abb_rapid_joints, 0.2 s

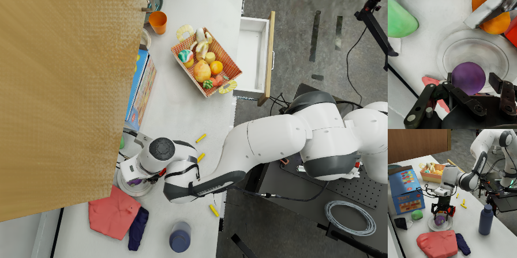R joints 23 45 9 -84 10 155 -72, 704 433 38, 29 36 -89, -95 3 -30, 73. Camera 496 343 995, 8 -18 -98, -91 -41 0
MoveAbsJ [22.8,45.3,9.4,-84.3,10.0,155.2,-72.0], vmax, fine, tool0;
g_MoveTo 73.5;

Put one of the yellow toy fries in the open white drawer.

MoveAbsJ [21.0,36.7,10.4,-91.9,11.0,154.0,-72.7], vmax, fine, tool0;
g_MoveTo 72.8;
